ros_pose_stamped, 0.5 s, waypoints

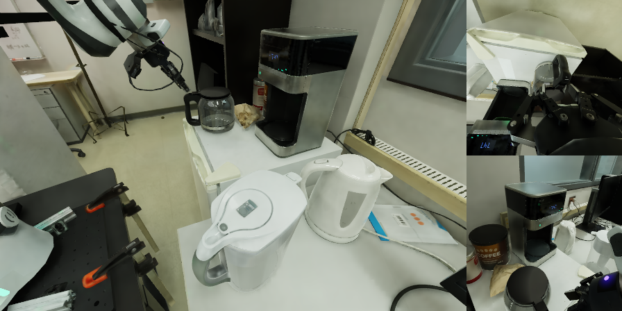R 505 314 191, 50 -2 -87, 2 100 -1, 60. Camera 294 -375 414, 41 68 -61, 85 -53 -2
pose: {position: {x: 0.5050, y: 0.3138, z: 0.1908}, orientation: {x: 0.007, y: 0.966, z: -0.009, w: 0.259}}
gripper: {position: 0.0597}

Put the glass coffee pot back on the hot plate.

pose: {position: {x: 0.5053, y: 0.3444, z: 0.1644}, orientation: {x: 0.089, y: 0.903, z: -0.044, w: 0.417}}
gripper: {position: 0.0600}
